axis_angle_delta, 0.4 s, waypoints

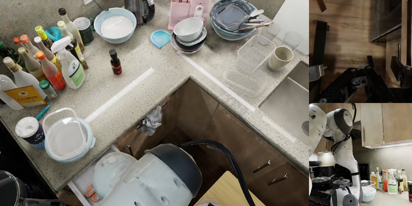R 266 55 -90, 14 43 -89, 98 5 18, 34. Camera 173 30 1000, 34 -32 -88, -68 -73 0

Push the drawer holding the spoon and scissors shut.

position: 0.4 0.1 -0.4; rotation: 0.72 -0.18 -0.67 0.9; gripper: 3.4
